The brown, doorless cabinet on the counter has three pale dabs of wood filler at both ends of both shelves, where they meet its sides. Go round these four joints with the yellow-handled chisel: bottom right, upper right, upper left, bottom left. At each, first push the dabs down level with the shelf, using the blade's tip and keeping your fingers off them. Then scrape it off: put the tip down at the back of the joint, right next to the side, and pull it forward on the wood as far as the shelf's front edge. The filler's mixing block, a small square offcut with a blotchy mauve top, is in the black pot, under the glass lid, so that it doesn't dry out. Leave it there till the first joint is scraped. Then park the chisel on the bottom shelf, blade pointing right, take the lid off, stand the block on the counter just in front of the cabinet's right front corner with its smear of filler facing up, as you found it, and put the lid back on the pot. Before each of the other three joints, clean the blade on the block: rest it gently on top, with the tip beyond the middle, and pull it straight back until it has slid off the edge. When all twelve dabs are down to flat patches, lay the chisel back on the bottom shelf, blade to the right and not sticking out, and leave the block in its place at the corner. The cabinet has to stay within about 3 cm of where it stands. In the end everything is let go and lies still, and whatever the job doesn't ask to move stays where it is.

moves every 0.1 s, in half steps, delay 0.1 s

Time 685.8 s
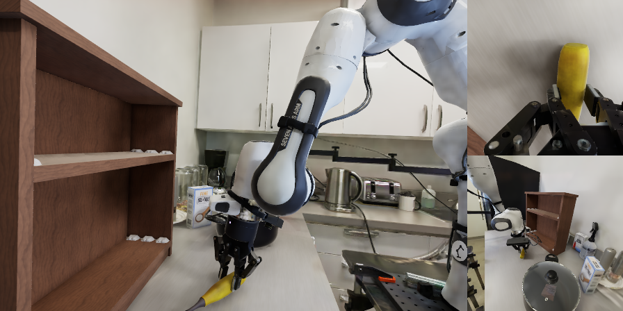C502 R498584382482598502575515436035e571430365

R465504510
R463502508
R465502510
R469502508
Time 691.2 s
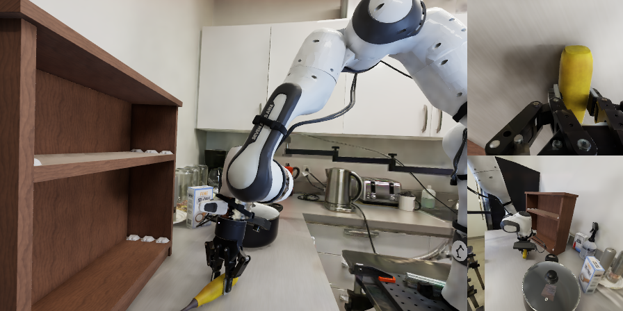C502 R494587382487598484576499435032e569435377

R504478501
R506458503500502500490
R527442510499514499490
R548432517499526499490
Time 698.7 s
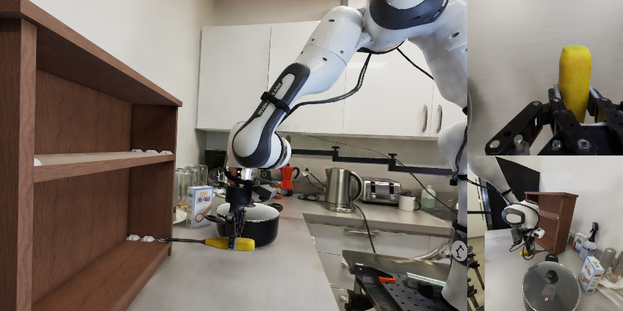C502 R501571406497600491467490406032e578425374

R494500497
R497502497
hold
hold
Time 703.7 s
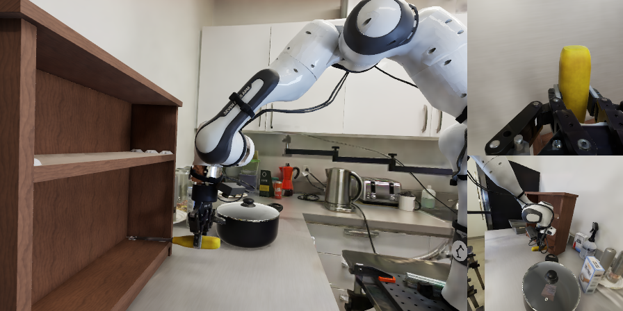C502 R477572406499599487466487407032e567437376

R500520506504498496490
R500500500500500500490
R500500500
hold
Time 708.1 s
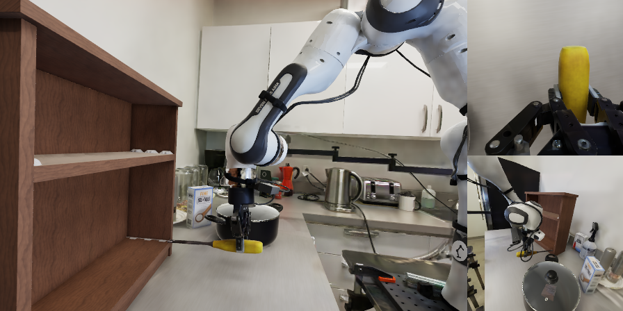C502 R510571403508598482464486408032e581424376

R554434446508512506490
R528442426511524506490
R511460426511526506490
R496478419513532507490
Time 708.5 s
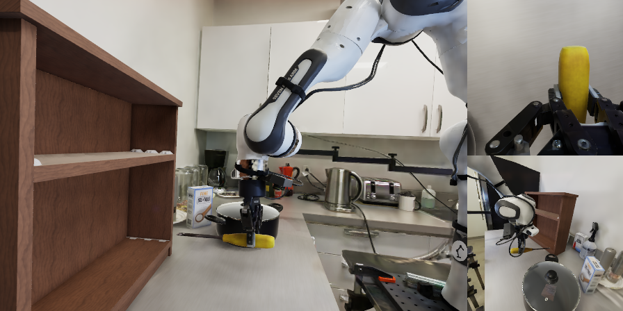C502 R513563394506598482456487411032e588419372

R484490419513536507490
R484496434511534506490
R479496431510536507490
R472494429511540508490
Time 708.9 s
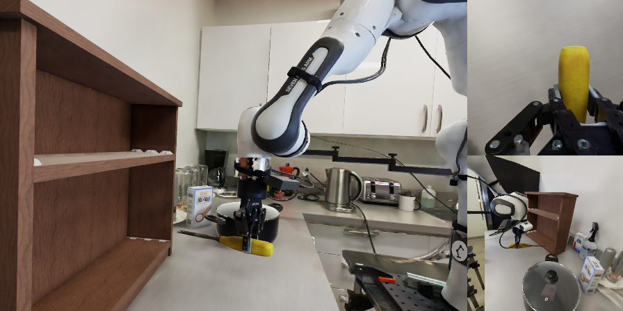C502 R510563383502599486442490419032e590417367

R476494442508534508490
R468494439508536508490
R458496441508542511490
R465498456507534510490
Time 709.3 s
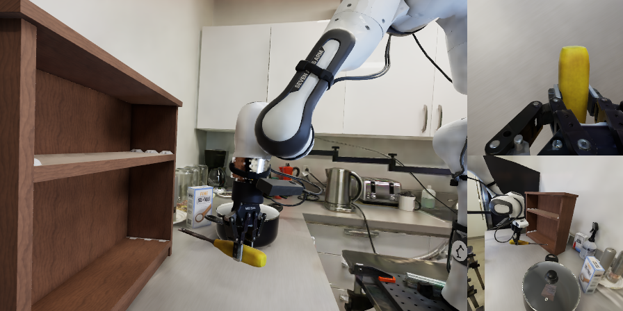C502 R504562373496599489427490432032e589417364

R455504458506536511490
R443508460504540513490
R451510473504532510490
R436510473503534511490
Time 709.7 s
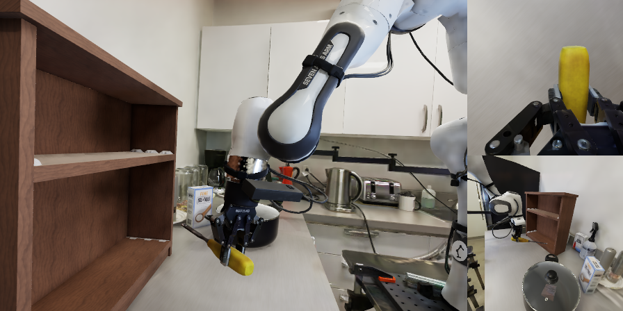C502 R497562366490599492416487447032e587418361

R421512474501538516490
R431510484503532514490
R424512486501534516490
R415514489501538516490
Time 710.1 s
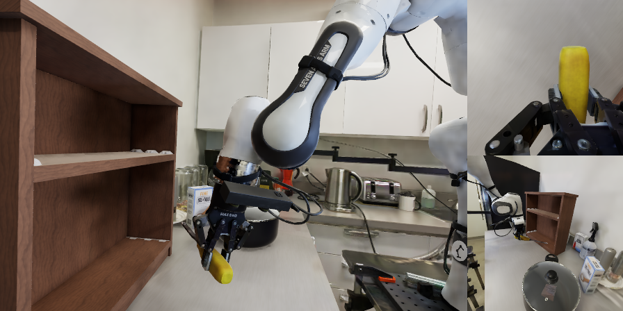C502 R490562362484598493410482459032e583420358

R425510493500532514490
R418512491501534516490
R411512490500538517490
R424510491501532516490
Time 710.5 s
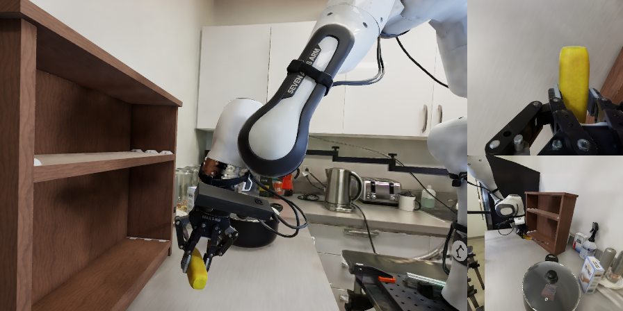C502 R478563360476597495406475478032e577424355

R417512490501532516490
R408514493501532516490
R414512496503530514490
R405514499503524514490
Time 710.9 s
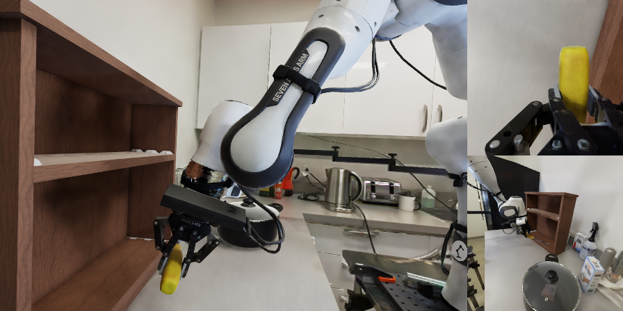C502 R467564357470595498405470494032e572430351

R400514501504522513490
R393516506504516510490
R393518511504510507490
R418516508504506504490
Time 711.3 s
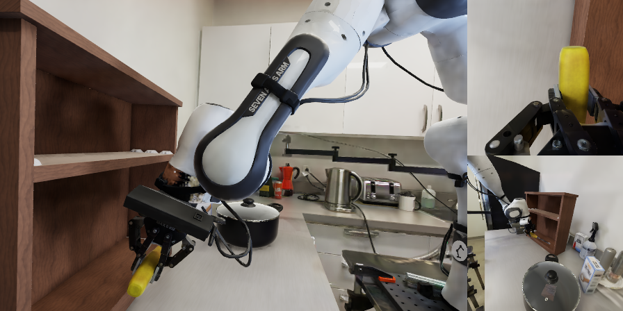C502 R454565357465594501406465503032e566436347

R428518510
R436516507
R442514507
R452512506
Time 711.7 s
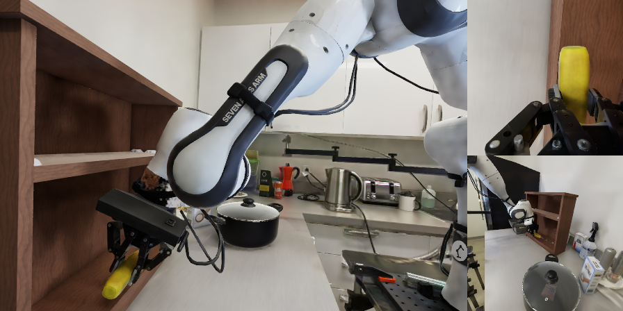C502 R445567358464593502407464504032e561442346

R463516506
R473522507
R479524507
R483518506
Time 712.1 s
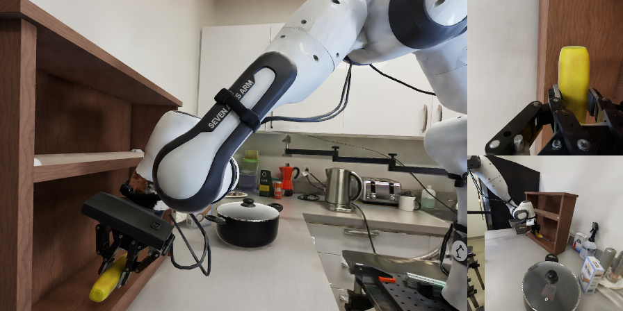C502 R442569358464593502407464504032e559446346

R487518504
R492518503
R493520501
R496522501
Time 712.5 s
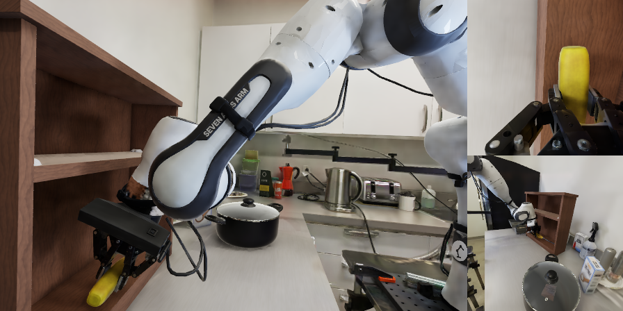C502 R441572359465593503407465504032e557448345

R494516500
R494510500
R493506499
R494502497
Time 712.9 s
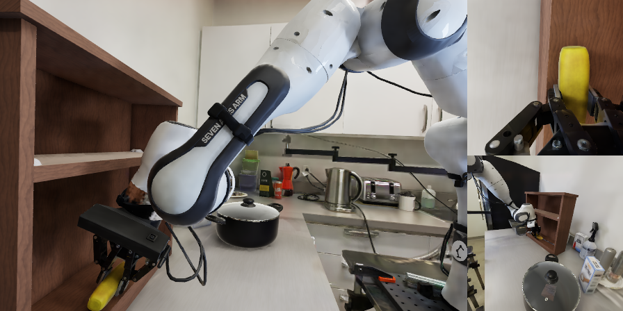C502 R441573359465594503406465504032e557450345

R494502497
R496502499
R496504499
R497504500
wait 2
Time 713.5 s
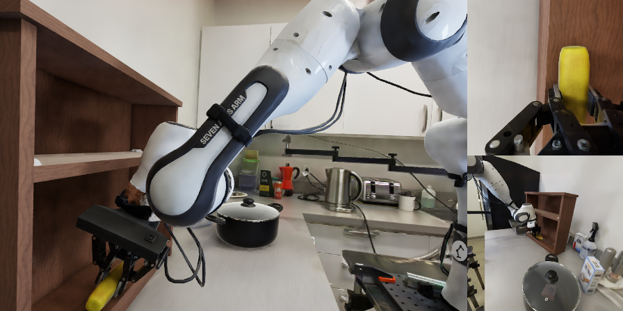C502 R440574359465594503406465504032e557450345

hold
hold
R500500500500498500518
R500500500500498500518
R500498500500498500518
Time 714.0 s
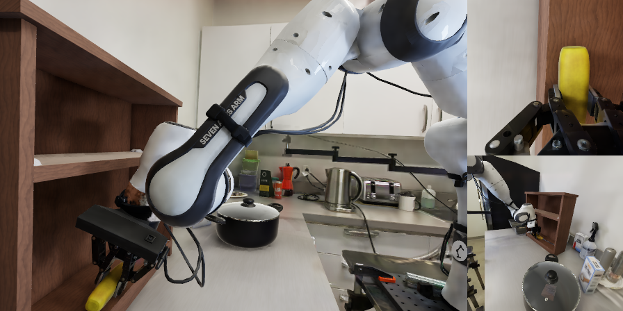C502 R440574359465594503407465504035e556450345

R503498500500498500511
R511478500
R520458500
R540436500
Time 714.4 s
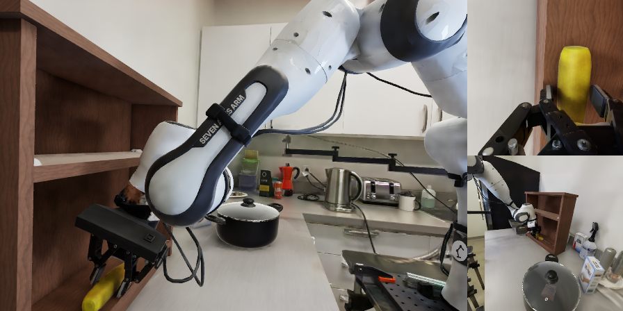C502 R439573359464593503407464504050e557449345

R561420501
R593424503
R617436504
R626450504
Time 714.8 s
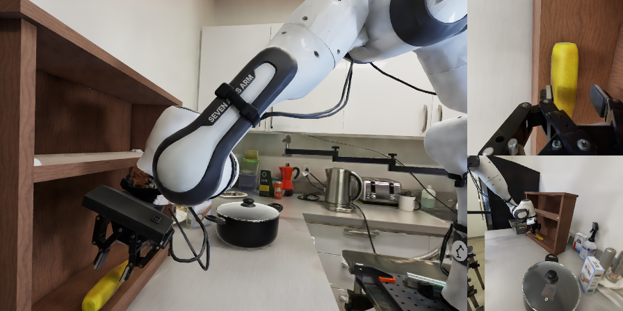C502 R443564359463593502407463504050e562442346

R634458510
R636458514503496494500
R633458517501496496500
R627456531503492494538
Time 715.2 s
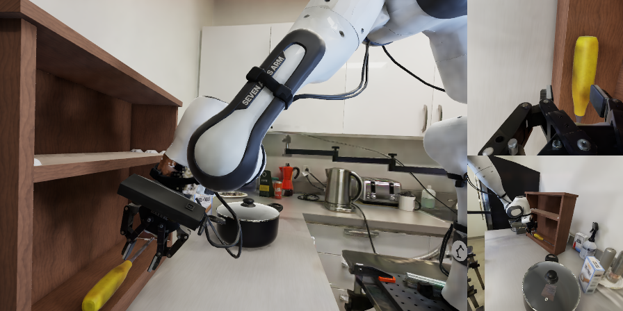C502 R457560360463593503407463503050e570432347

R623456544503488494538
R616456551503486492536
R602458565503480492525
R592460575503478492516
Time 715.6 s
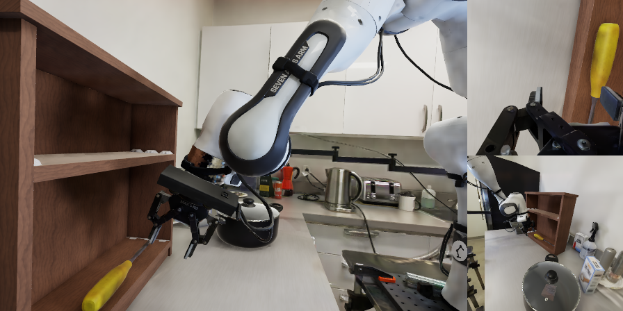C502 R469555368465594503406465497082e577425352

R583464578503476489506
R578468578501474487500
R573468574500472486500
R568470571500472486500
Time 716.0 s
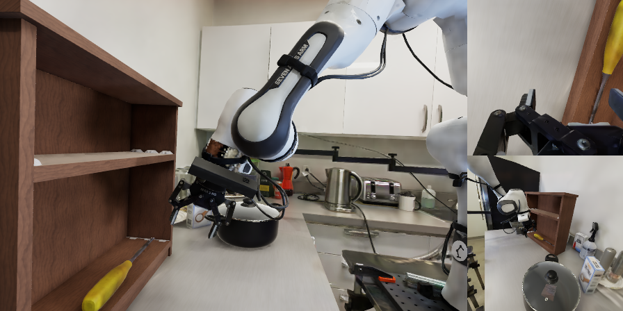C502 R476552380467595502406468487088e582421358

R568470571501470487500
R566470572501470487500
R566472569501472487500
R565472571501472487500
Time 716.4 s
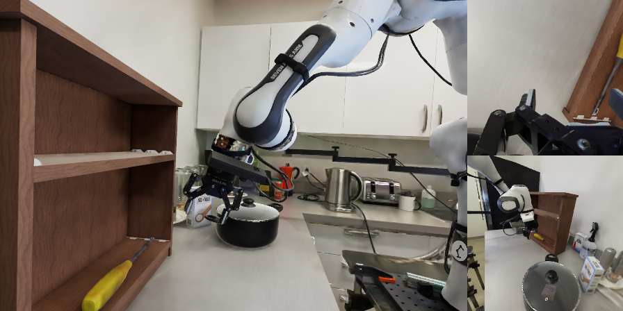C502 R482549395472596499408473473088e587418364

R564472572501472487500
R561470572501472487500
R558470575503472486500
R557470579503472486500
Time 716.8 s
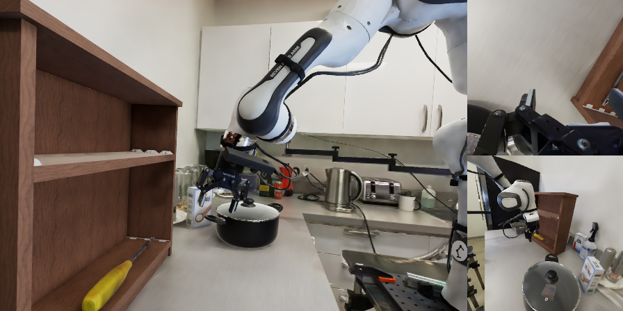C502 R488546407476597498411477461088e590417368

R554470579503472486500
R554472582503472486500
R555472583503472486500
R554472582503472486500
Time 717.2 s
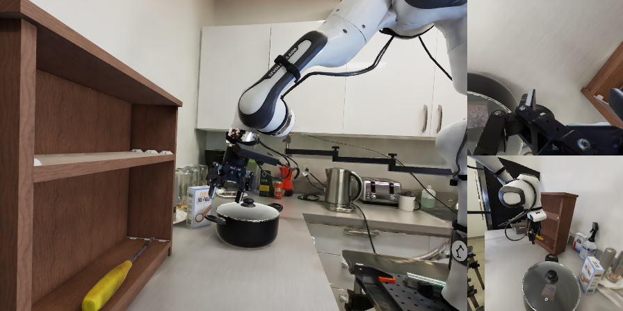C502 R493543418480598497415481451088e592416371

R555472583503472486500
R555472583503472486500
R554476582503474486500
R552478583503474486500
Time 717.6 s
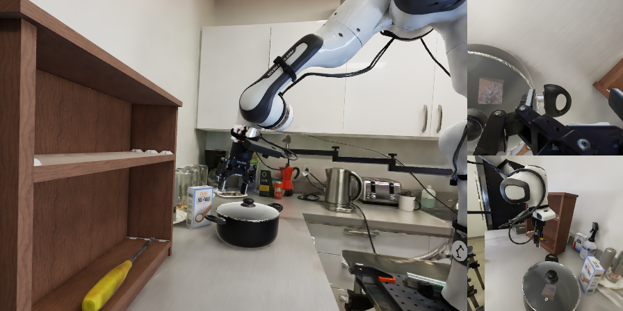C502 R499539432485599496423486438088e594416375

R552480586504474484500
R549482586504474484500
R548484591504474484500
R549486592506474483500
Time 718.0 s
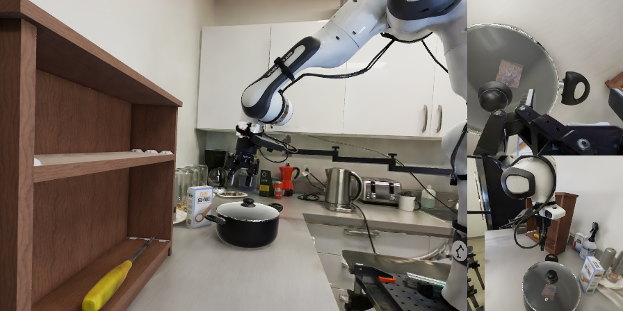C502 R505535445489599497431490429088e594417378

R549486592506474483500
R547486586504476484500
R542488576504478484500
R538490566503480486500
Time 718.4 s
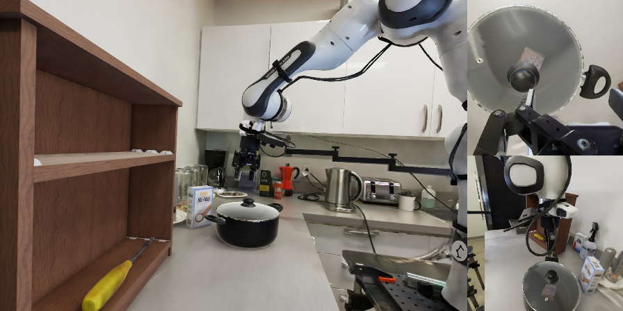C502 R509533456492600498438494422088e593418381

R534492557503484486500
R531494545503488486500
R530496538501490487500
R528496531503492489500
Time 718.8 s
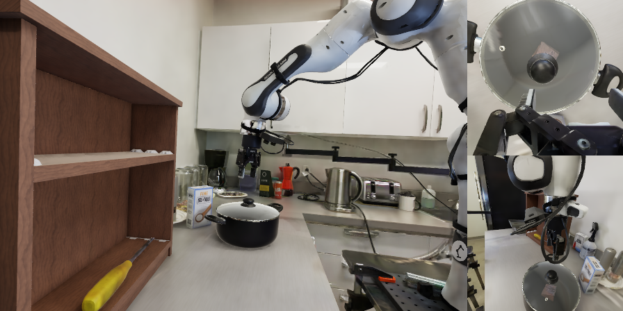C502 R512531464495600499445496417088e592420384

R527496527503492489500
R528496525503492489500
R527496524500494489500
R528496525500494489500
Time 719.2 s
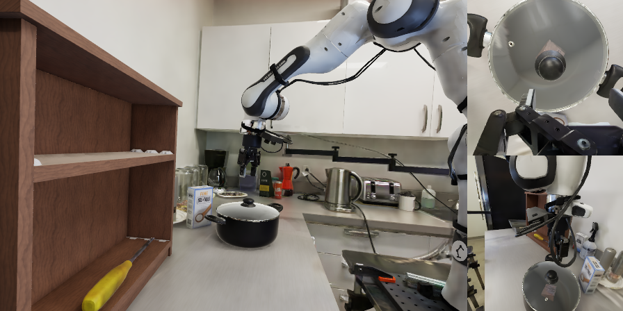C502 R513531467496600500447497415088e591421385

R525496523501496490500
R524498518501496490500
R523500511501498490500
R521500507501498490500
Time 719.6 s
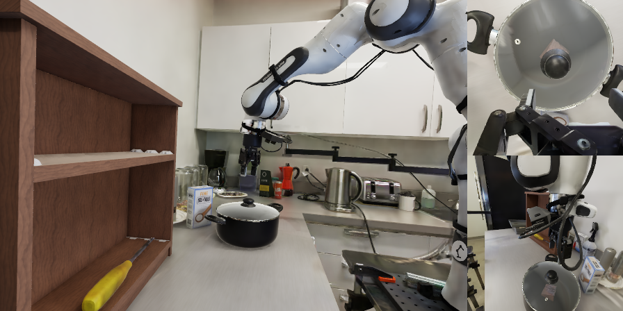C502 R513530469496600500449498414088e591421386

R523500506501500490500
R523498506500500492500
R518498504500500492500
R511498503
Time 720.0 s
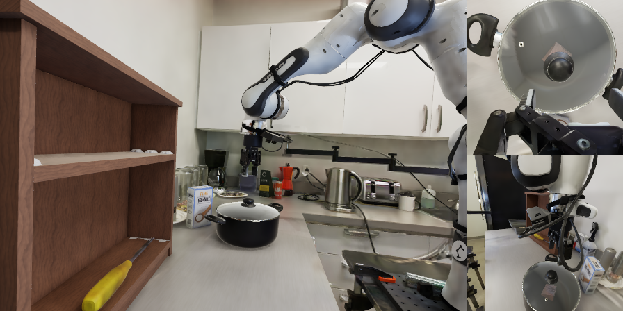C502 R515531470499600500450499413088e591422386

hold
hold
R497502497
hold
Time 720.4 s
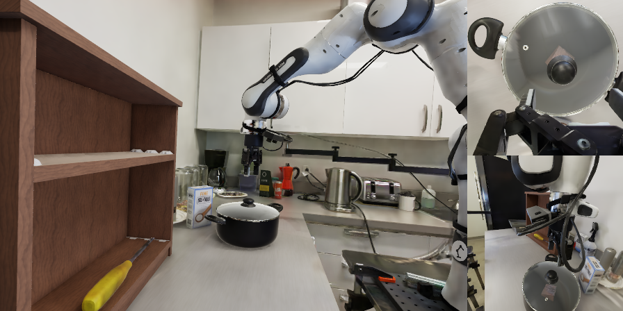C502 R516530470501600500450500413088e590422386

hold
hold
hold
hold
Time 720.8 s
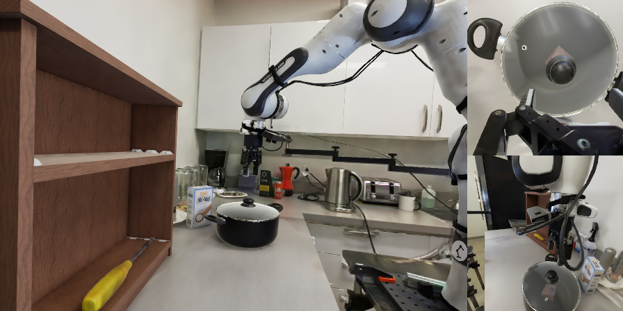C502 R516531470501600500450501414088e590422386

R500518500
R499538499
R496564499
R493580499
R492570500
R490566496501500507500
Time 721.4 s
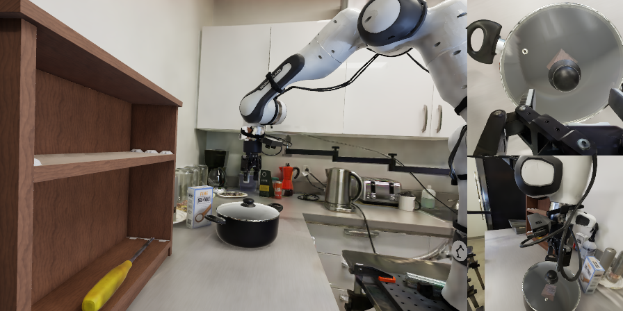C502 R517539470504600500450502413088e587424387

R487556493500502508500
R489548492499502510500
R489542492499500510500
R490532493499500510500
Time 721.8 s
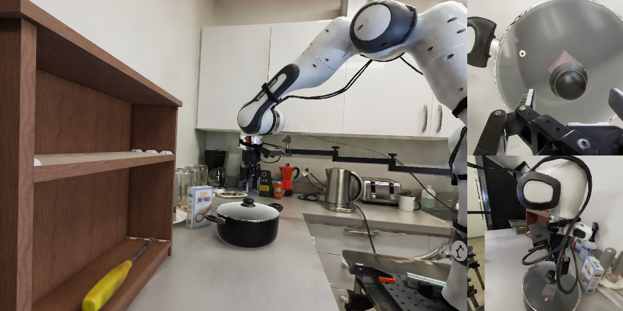C502 R516546470505600501449503414088e584427389

R492528494499500510500
R493524493499500510500
R493524493499500510500
R493526493499500510500
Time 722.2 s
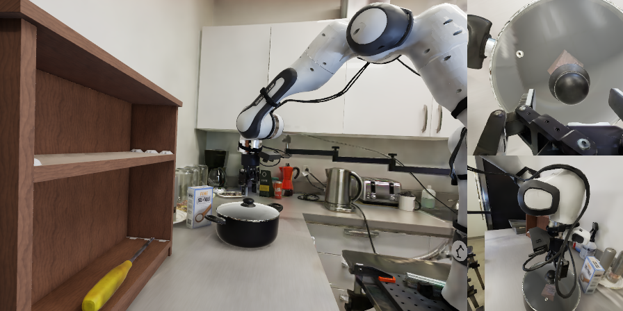C502 R516550470505600501449503414088e582429389

R493528493499500510500
R494524494499498510500
R494518494497498508500
R496512496497498508500
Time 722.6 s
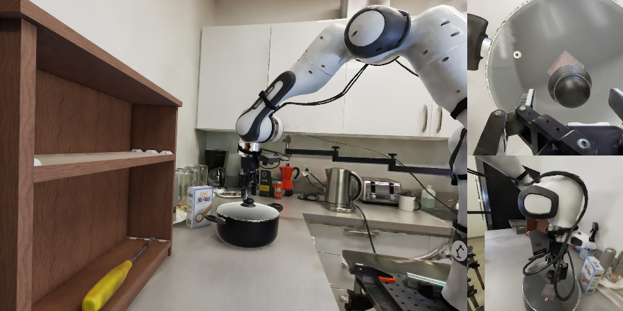C502 R516552470505600501449503414088e581429390

R494508494499498510500
R494506494499498510500
R494504494499498510500
R499504496497500508500
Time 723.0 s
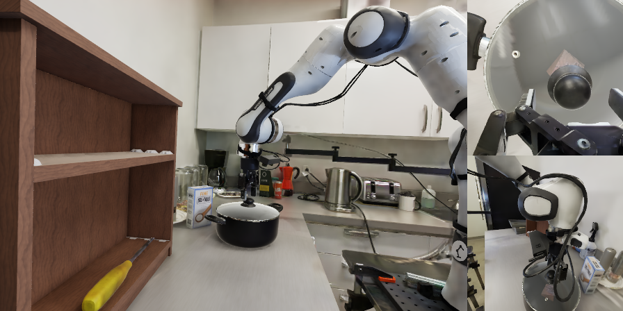C502 R515553470504600501449503414088e581430390

R501502496497500506500
R501498496
R500494494
R500494494
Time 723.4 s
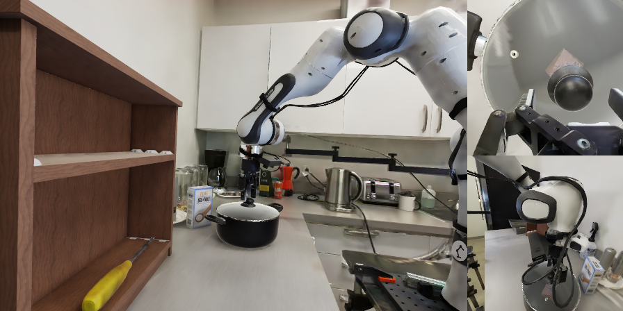C502 R515554470501600500449500414088e582430391

R500494494
R501494496
R503496497
hold
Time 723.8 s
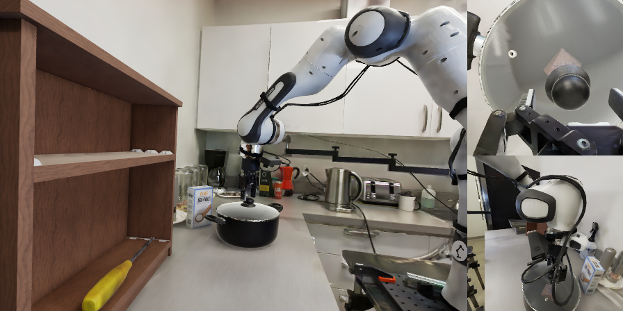C502 R515553469500600500449500414088e582429391

hold
hold
hold
hold
R499500501501500499460
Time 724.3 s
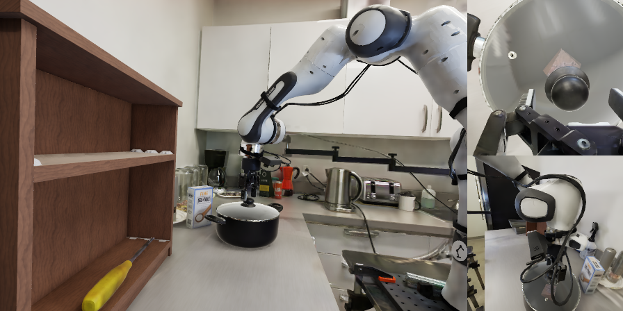C502 R515553469500600500449500414088e582429391

R499500501501500499460
R499500501501500499460
R499500501501500499460
R500500503501500499460
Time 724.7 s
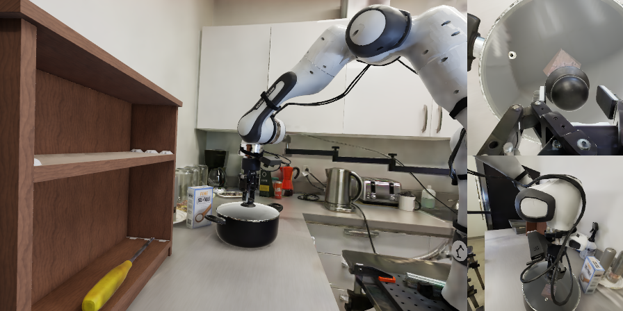C502 R515553469500600500449500414059e582429391

R500500503501500499460
R500502503501500499460
R500502503501500499460
R500502503501500499460
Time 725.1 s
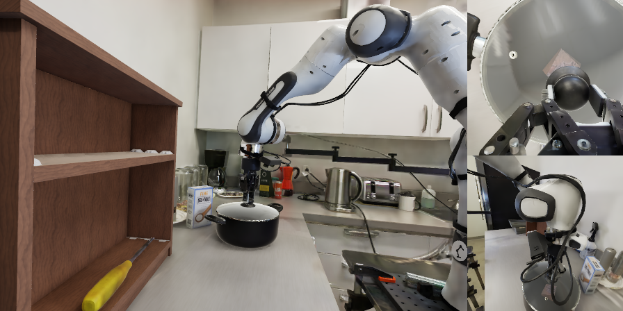C502 R515553469500600500449500414046e582429390

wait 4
R501478504
R503452503
R501426493
R499402482
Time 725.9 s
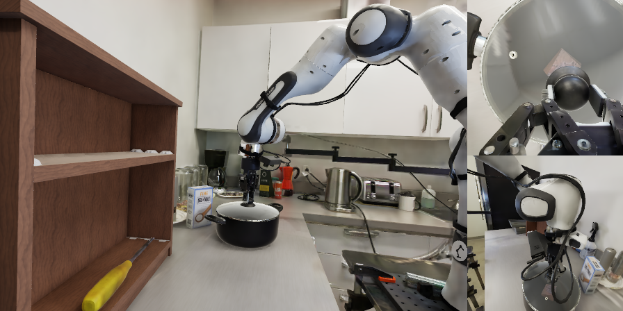C502 R515552469501600501450501413046e583428390

R494408449
R492426421
R496448402
R501466391
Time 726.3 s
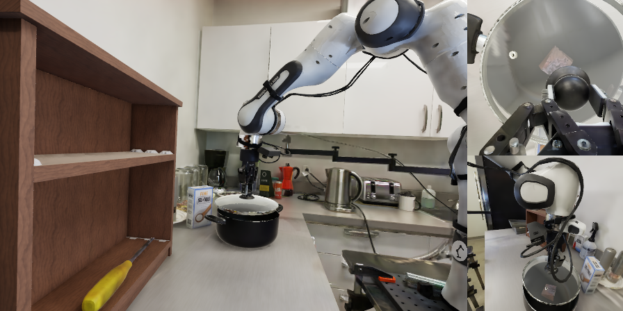C502 R513544464501600502450502414046e586425386

R503472390
R500472393
R497470395499502507490
R494468395499502507490
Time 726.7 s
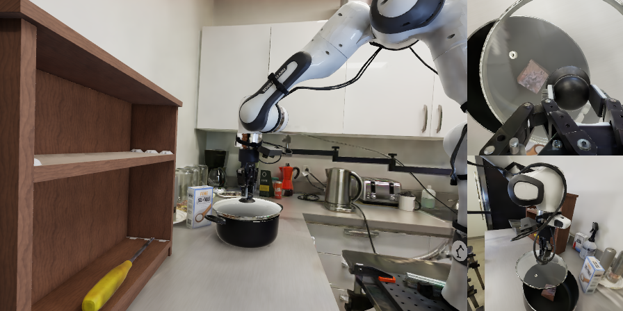C502 R512544449504600500450502414046e589420381

R496468397499500507490
R496466397500500506490
R494466398500500506490
R494466398500502506490
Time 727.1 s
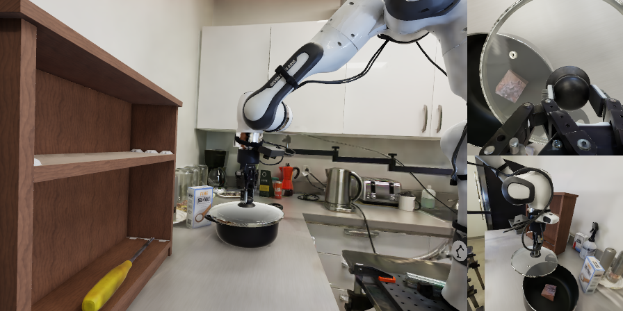C502 R511544432504600500450502413046e593417375

R492468398499502507490
R493468400500502508490
R492468401501500507490
R493468402500500506490
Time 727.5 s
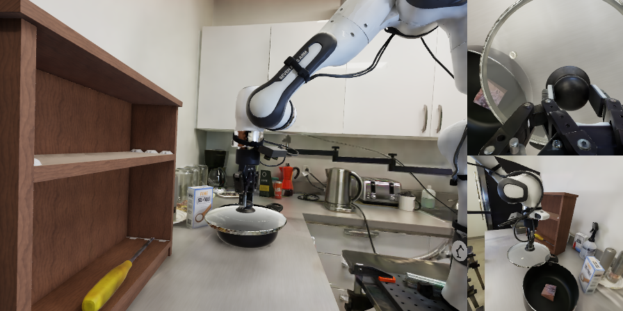C502 R509544419503600500450502413046e596415372

R492466401500502506490
R493466402500502506490
R492468404500502506490
R492470404499502507490
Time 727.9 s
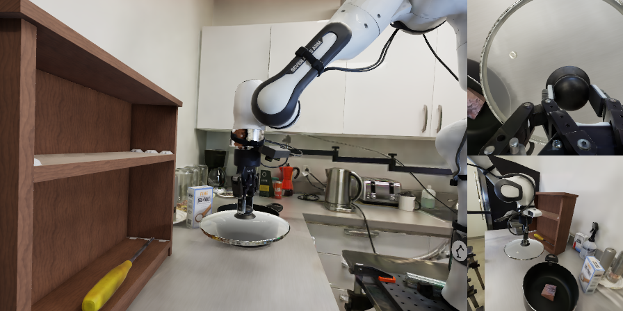C502 R507544402504600500450502413046e599413368

R490472405499502507490
R493496419500502506490
R494520432500502506490
R494534449
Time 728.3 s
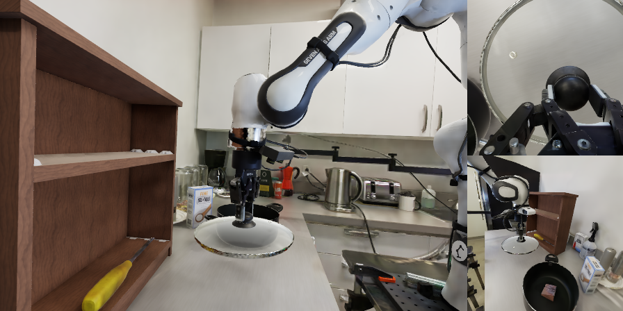C502 R506545389503600500450501413046e599413366

R494554472
R492570489
R487580499
R486582500
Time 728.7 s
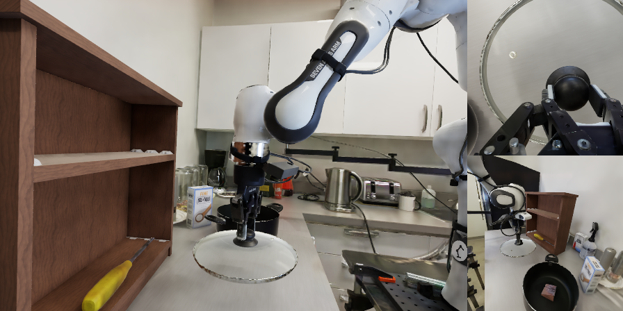C502 R508555384502600501450502413046e595414365

R483574500
R482560499
R482536499496502504490
R479524501496502504490
